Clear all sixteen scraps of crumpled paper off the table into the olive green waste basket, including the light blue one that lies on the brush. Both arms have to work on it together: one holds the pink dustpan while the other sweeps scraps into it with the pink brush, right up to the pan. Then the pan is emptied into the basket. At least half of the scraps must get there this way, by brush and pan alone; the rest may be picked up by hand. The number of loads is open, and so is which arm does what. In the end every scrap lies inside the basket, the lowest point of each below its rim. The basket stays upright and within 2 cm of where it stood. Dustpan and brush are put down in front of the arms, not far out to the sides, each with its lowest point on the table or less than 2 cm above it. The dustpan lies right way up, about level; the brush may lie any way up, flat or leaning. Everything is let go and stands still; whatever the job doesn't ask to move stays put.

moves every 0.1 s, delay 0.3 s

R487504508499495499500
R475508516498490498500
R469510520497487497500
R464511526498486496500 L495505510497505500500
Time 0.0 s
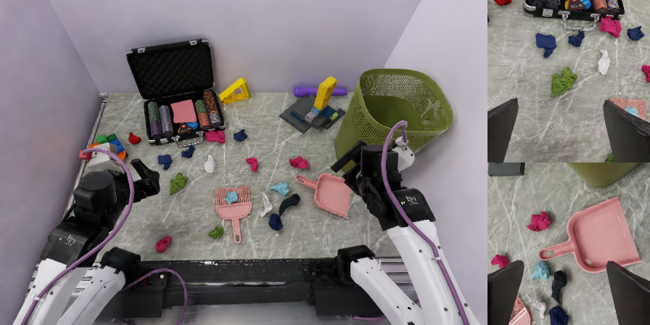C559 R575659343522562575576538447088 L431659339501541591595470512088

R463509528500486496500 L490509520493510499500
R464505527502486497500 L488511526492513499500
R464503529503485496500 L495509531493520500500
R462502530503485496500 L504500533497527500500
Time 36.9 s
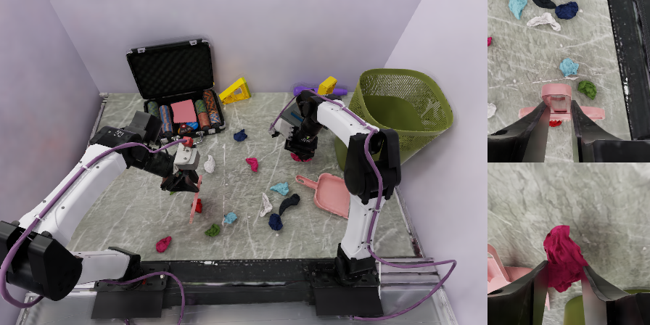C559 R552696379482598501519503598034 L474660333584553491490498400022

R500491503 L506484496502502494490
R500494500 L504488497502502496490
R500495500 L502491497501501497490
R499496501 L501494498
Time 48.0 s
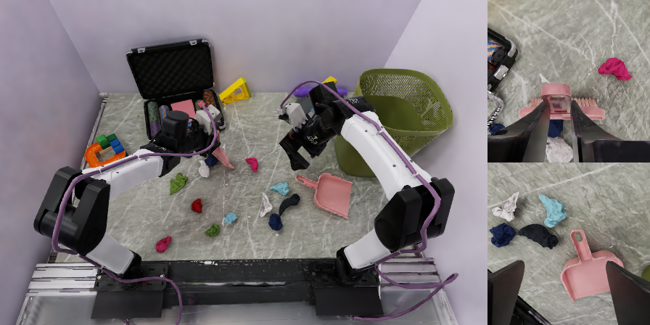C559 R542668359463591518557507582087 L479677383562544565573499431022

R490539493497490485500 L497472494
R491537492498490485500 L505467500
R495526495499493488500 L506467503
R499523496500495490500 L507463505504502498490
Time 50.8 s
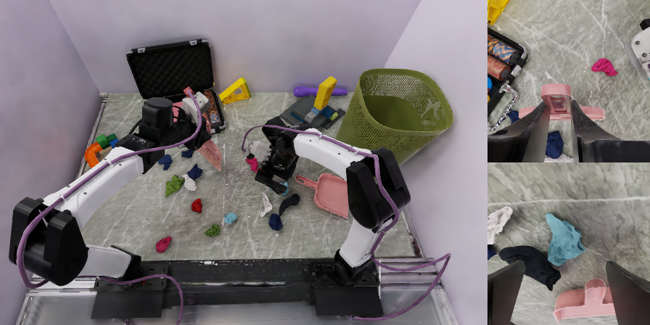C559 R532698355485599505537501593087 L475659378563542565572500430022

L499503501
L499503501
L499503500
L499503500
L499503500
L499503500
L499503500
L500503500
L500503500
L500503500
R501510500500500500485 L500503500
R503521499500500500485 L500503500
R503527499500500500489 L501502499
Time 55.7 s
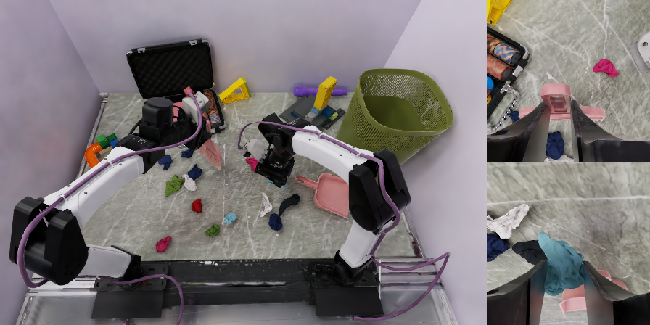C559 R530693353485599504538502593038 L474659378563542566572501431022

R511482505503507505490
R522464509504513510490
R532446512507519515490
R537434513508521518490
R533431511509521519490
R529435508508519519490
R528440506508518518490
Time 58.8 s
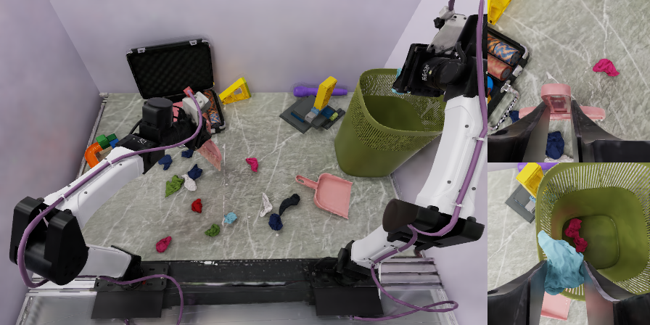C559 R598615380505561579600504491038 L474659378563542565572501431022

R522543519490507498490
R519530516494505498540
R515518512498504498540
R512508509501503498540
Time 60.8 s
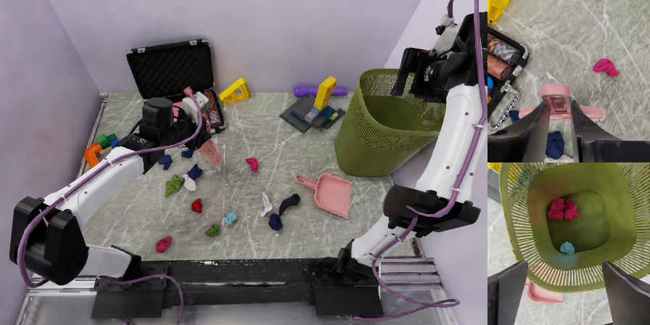C559 R602617376513571570598501480079 L474659378563542565572501431022

R473522457492512505500
R476524463493514504500
R479526467494516503500
R482526472495516503500
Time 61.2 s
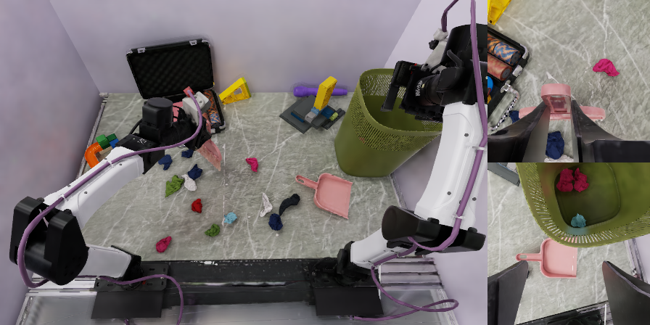C559 R593619363514575564596505474079 L474659378563542565572501431022

R483527475497517502500
R485528478498518502500
R485527479498517502500
R485527480498518503500
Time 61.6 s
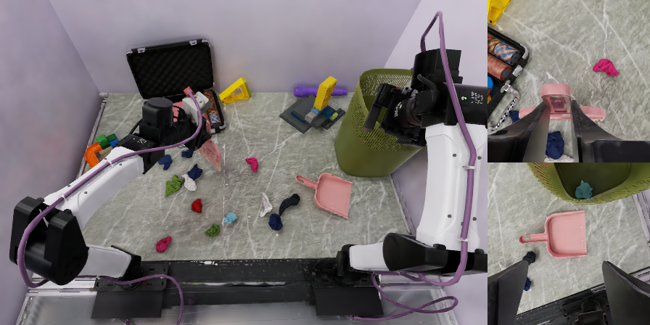C559 R585628353518581556593506463079 L474659378563542565572501431022

R486528480498519503500
R486529480498518502500
R485531480497519503500
R485531481497521503500
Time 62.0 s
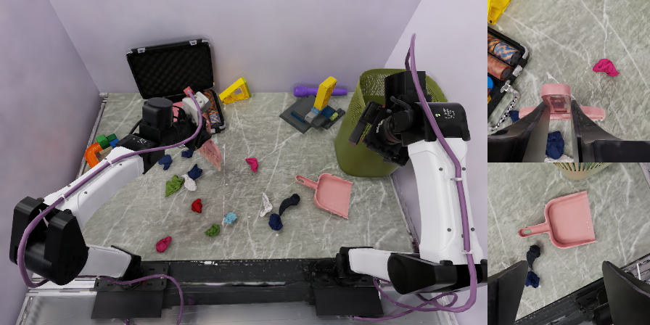C559 R579638348522584549586506450079 L474659378563542565572501431022

R487529482497520503500
R485531482496522504500
R485533482495523505500
R488526484496520504500
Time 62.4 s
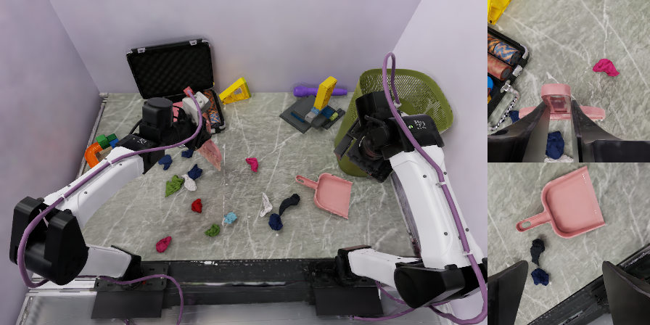C559 R573649343526587541577507437079 L474659378563542565572501431022

R488528486495522504500
R486529488494524505500
R484533491491526507500
R483534494490527508500
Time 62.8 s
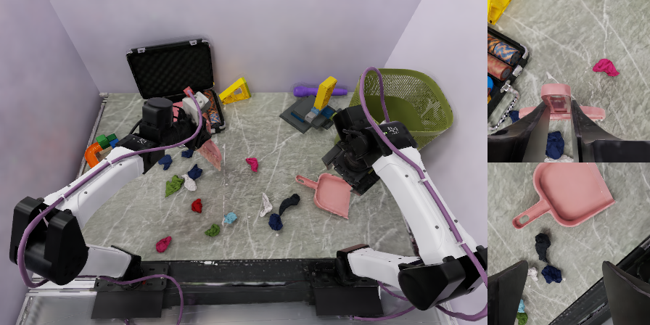C559 R568659340527591533564509423079 L474659378563542565572501431022

R482528500491527511500
R481525502492526512500
R482520506492526513500
R485518509491526514500
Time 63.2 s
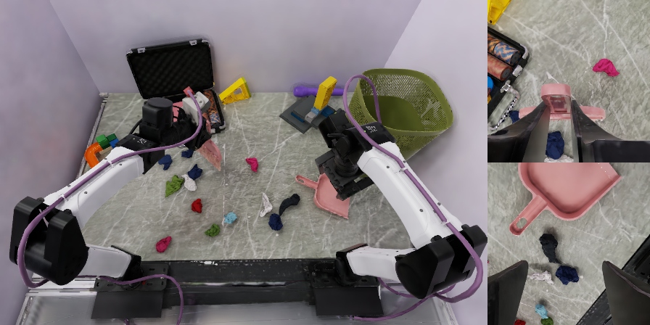C559 R564668340528594521543507410079 L474659378563542565572501431022

R487516511491526515500
R486513514492525516500
R485509516495525517500
R484506518496524517500
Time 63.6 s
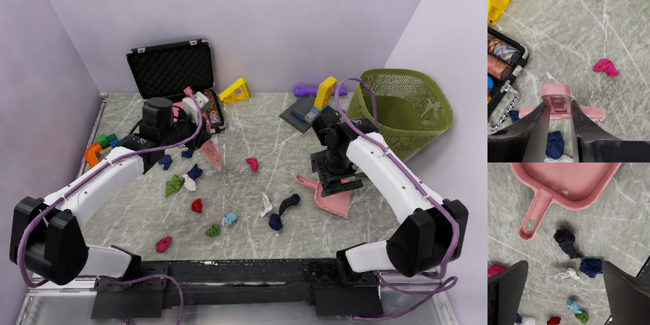C559 R559677346519598508516505401079 L474659378563542565572501431022

R487505520498524517482
R489506521499524518482
R492509515500518514487
R494512507500512510500
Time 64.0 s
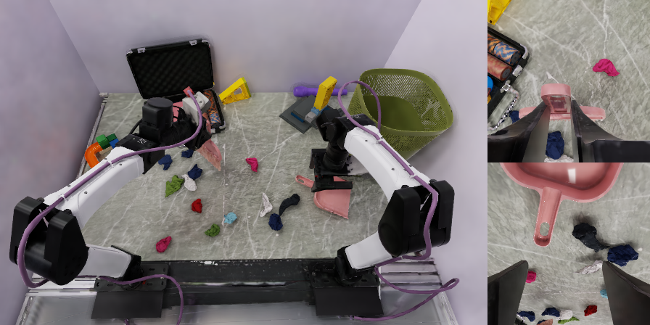C559 R557682351508600503494503400077 L474659378563542565572501431022

R495515498498507507500
R496515493496504505500
R498512493496503504500
R498511493496502503500
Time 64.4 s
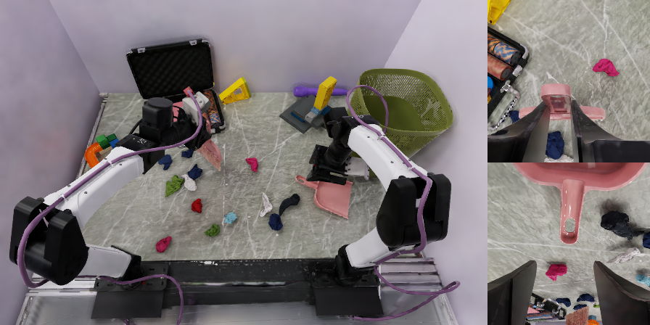C559 R556685358496600507476506403062 L474659378563542565572501431022

R499511492495502503500
R499512491495502502500
R499512490495502502500
R499509489494501502500
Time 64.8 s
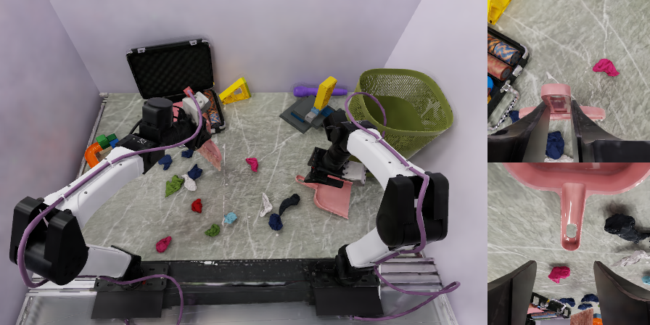C559 R556689359494599508473506404062 L474659378563542565572501431022

R499505489494500502500
R498503489494500502500
R498502488494500501500
R498502487494499501500
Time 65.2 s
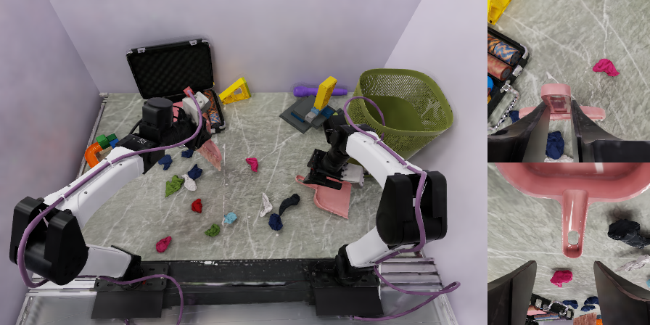C559 R556691359493599509471506405062 L474659378563542565572501431022

R498502486494500501500
R499501488494500501500
R499502488494500501500
R500502490495500500500
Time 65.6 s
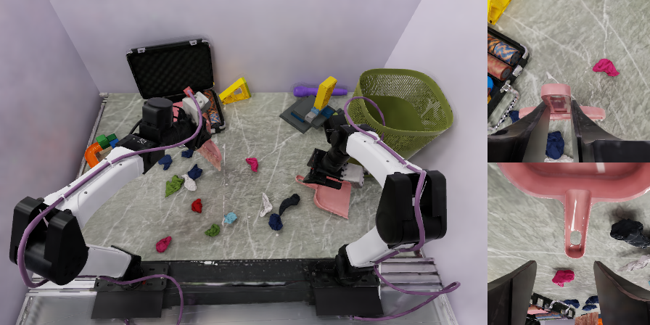C559 R556692360492599509470506405062 L474659378563542565572501431022

R500501494497500500500
R500500497
hold
hold
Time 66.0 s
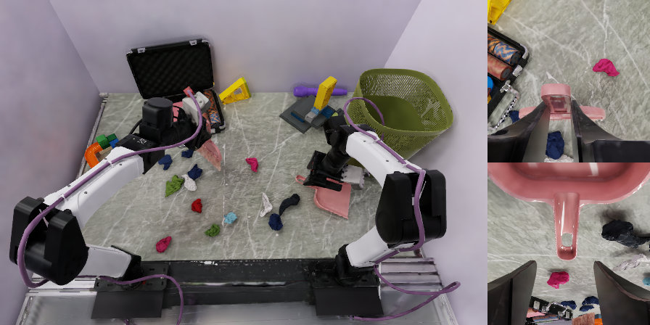C559 R556692358492600505471502404062 L474659378563542565572501431022

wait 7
R499509502501499500492
R499519503501498500492
R499526503501498500493
R499528504
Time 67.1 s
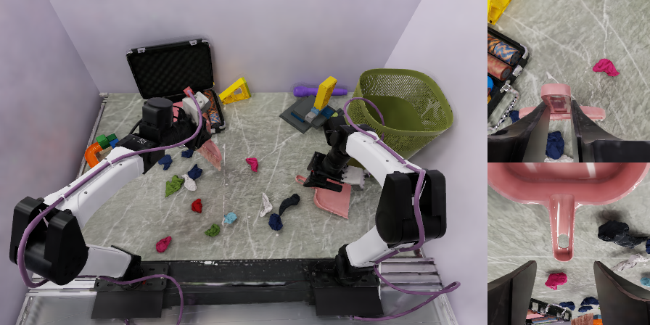C559 R556692357492600504470501404061 L474659378563542565572501431022

R498525506502498501500
R498522508503498501500
R498515508503498501500
R499509507503498500500
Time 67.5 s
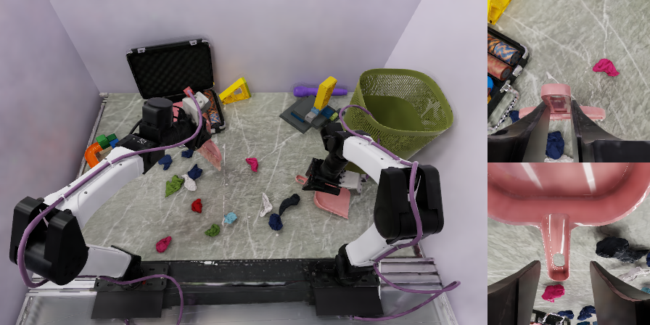C559 R556699356492600501470499404053 L474659378563542565572501431022

R499503506503498500460
R499501504503498500460
R499501503502498500460
R500501502501498500475
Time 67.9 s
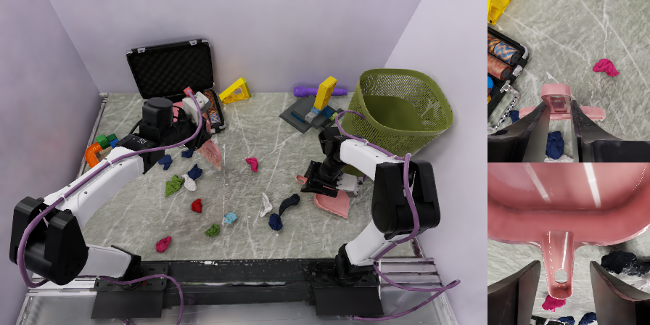C559 R556704357492600503470500404043 L474659378563542565572501431022

R500501501501498500474
R500501500501498500474
hold
hold
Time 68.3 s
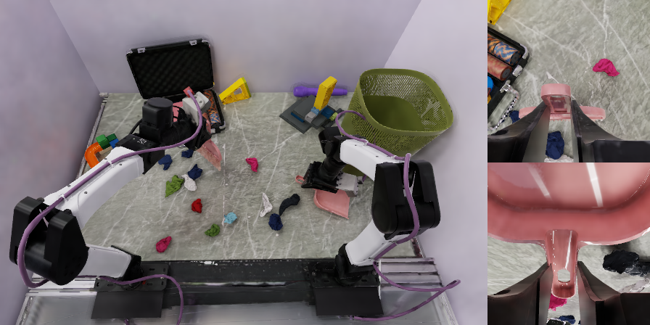C559 R556704357492600503471501404026 L474659378563542565572501431022

hold
hold
R500486500
R500471500
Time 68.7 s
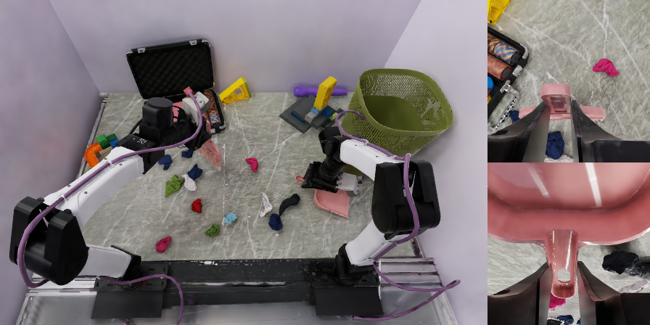C559 R556704357492600503472501404026 L474659378563542565572501431022

R500456500
R500442503
R496448493502493500490
R493463478500485500490
R490478463498479499490
R486484458497475499490
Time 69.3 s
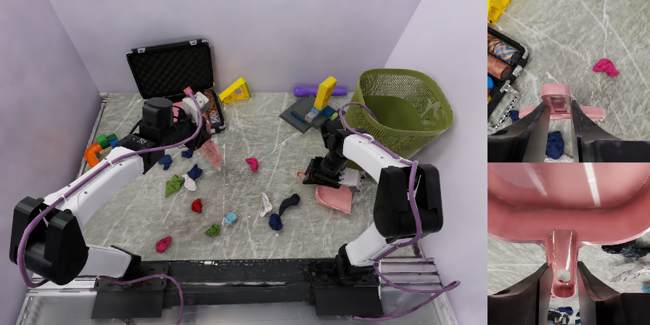C559 R556693359491599506473503404026 L474659378563542565572501431022

R485487456498473499490
R486488456498473499490
R488489458498473499490
R488488458498472499490
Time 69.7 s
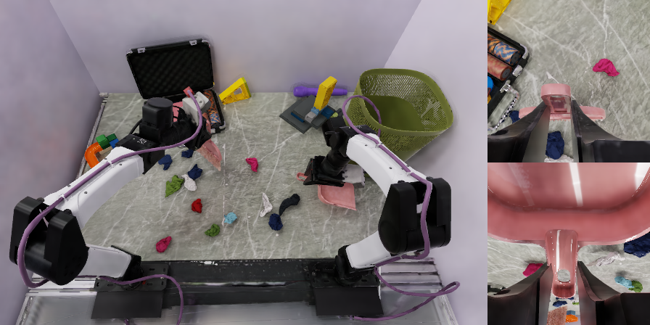C559 R553689351491599504490504401026 L474659378563542565572501431022

R489489461498474499490
R490490464498476499490
R493491468498480499490
R496493477498487499490
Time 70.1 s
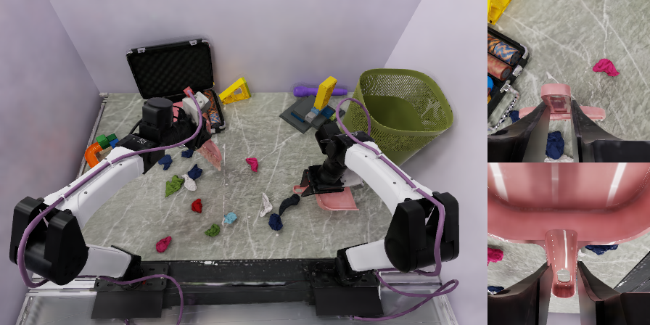C559 R549686341490600502516504401026 L474659378563542565572501431022

R497494480498489500490
R497494482498491500490
R497494482498491500490
R496494482499491499490
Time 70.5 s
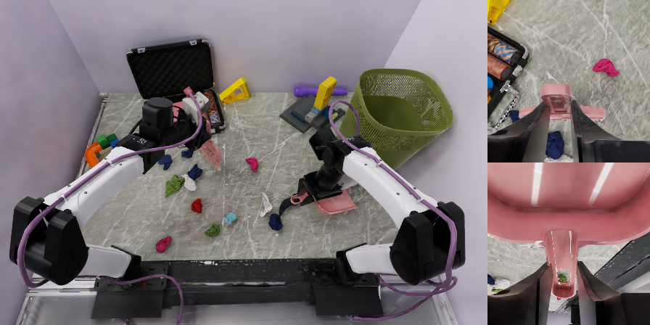C559 R546685334490600500535503406026 L474659378563542565572501431022

R497494483499492499490
R497494483499492499490
R499494485499493499490
R500495488499495499490
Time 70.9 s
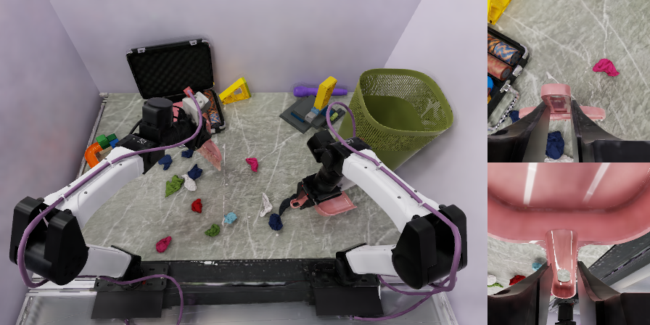C559 R545684331490600499542503409026 L474659378563542565572501431022

R500495490499496499490
R501496491
R501496492
R501496493
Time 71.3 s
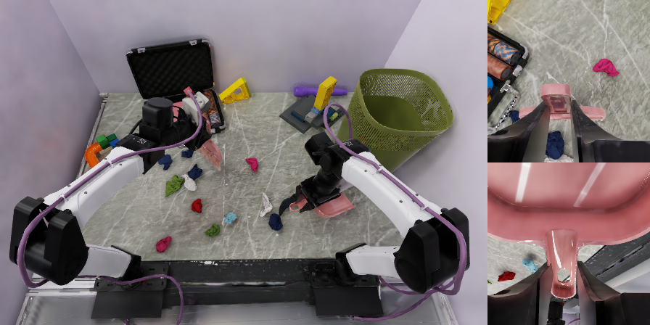C559 R544684329490600498547503412026 L474659378563542565572501431022

R501496493
R501496494
R501497497
R500498499
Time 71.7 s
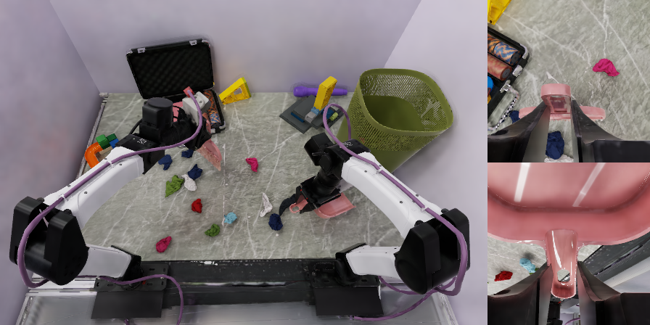C559 R544684328490600498548503412026 L474659378563542565572501431022

hold
R499499502
R500499503
R500499503
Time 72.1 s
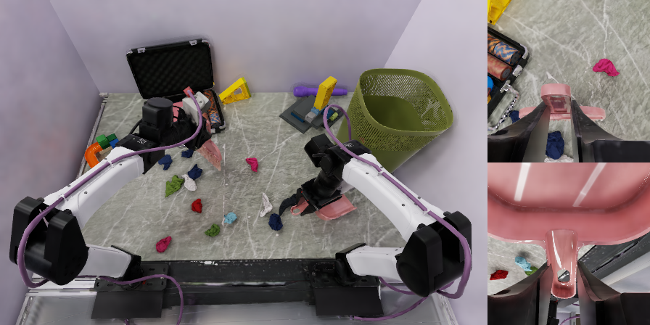C559 R544683326491600496549501413026 L474659378563542565572501431022

R500499503
R500499503
R500499503
R500499503
R500499503
R500499503
R500499503
R500499503
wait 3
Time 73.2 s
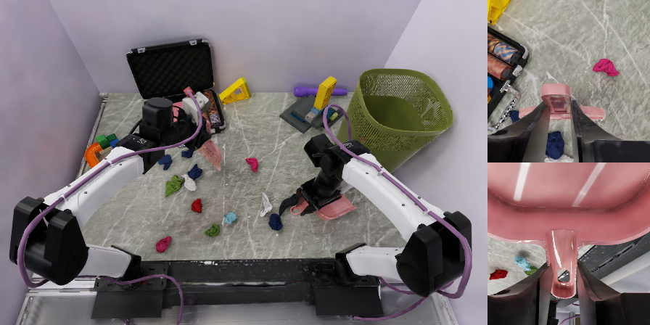C559 R544683326491600497549502413026 L474659378563542565572501431022

hold
R497501495500492500490
R494501490500484500490
R491501485500476500490
R489501481500471500490
R489501480500470500490
R490501480500469500490
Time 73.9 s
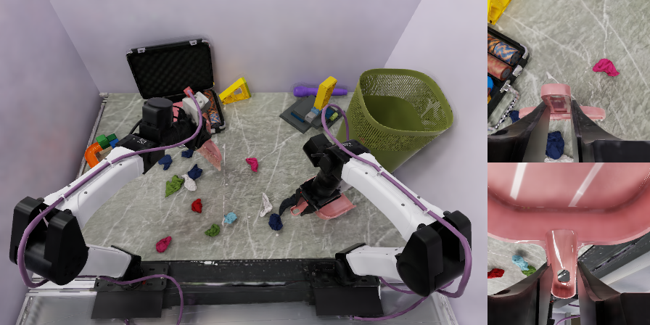C559 R543683325491600496557502418026 L474659378563542565572501431022

R490501480500469500490
R491501480500469500490
R491501480500469500490
R491501480500469500490
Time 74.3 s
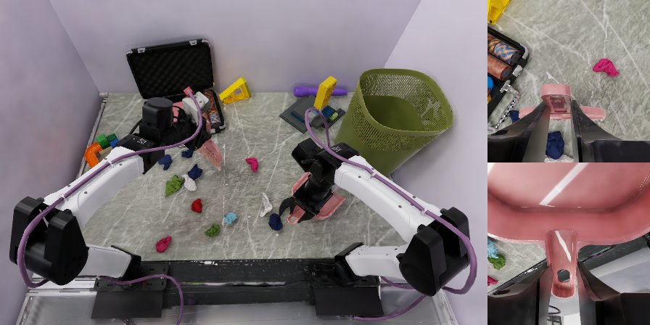C559 R539683319493600495577502437026 L474659378563542565572501431022

R491501480500469499490
R491500481500469499490
R492500481500469500490
R492500481500469500490
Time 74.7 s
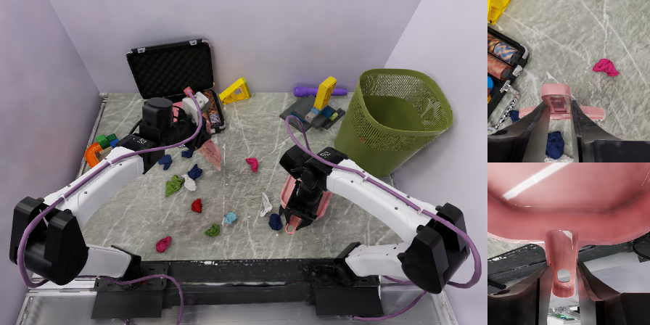C559 R536683314494600493591502458026 L474659378563542565572501431022

R493501481499469500490
R492500481500469499490
R492500481500469499490
R492500481500469500490
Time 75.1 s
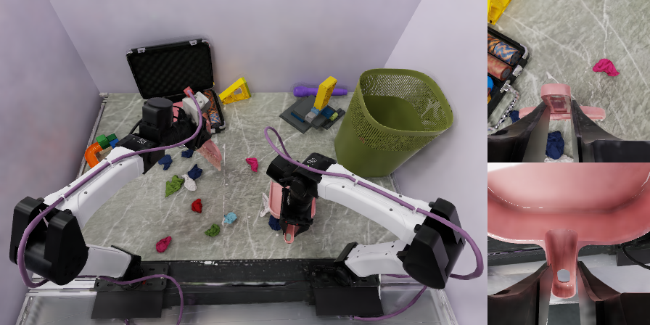C559 R533684309497600492599502486026 L474659378563542565572501431022

R493500481500470500490
R493501482499470500490
R493501482500470500490
R492501482500469500490
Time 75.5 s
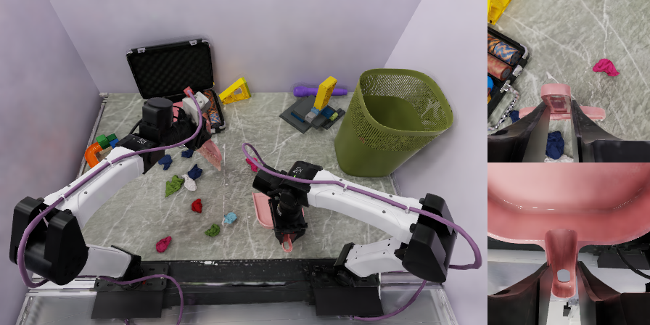C559 R530684303499600492599502515026 L474659378563542565572501431022

R492500482500469500490
R491500482500469500490
R491504483500470500490
R491509482500470500490
